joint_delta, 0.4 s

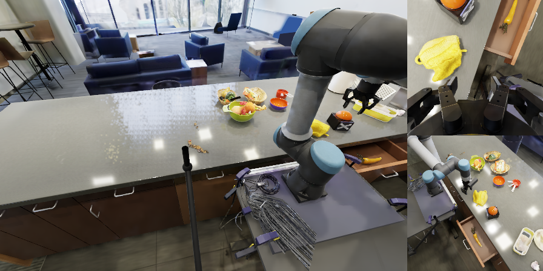R joints -256 -103 121 -115 -90 -4, 224 -360 260, 2 -10 -100, -95 -30 1, 57. Camera -269 543 721, 71 -17 -68, -24 -97 0

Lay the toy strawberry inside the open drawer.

R720659354485459640501
